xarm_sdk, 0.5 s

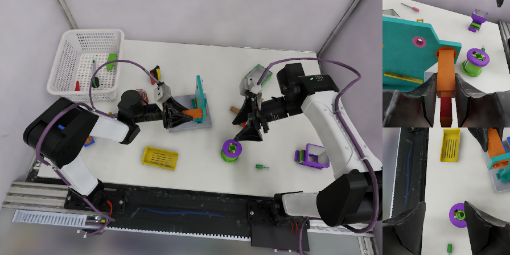R 199 -132 224, -12 87 -47, 98 1 -22, 57. L 284 13 142, 22 -98 1, -96 -22 17, 22. Camera -122 -14 829, 46 2 -89, 7 -100 1
right.set_servo_cartesian([199.4, -131.6, 224.1, -155.4, -58.6, 69.5])
right.set_gripper_position(563)
left.set_servo_cartesian([283.6, 13.1, 142.5, 87.9, -80.1, 14.8])
left.set_gripper_position(216)

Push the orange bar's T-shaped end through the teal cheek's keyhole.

right.set_servo_cartesian([199.4, -131.6, 224.1, -155.5, -58.7, 69.6])
right.set_gripper_position(565)
left.set_servo_cartesian([282.8, 13.7, 142.6, 89.5, -53.8, 12.6])
left.set_gripper_position(0)
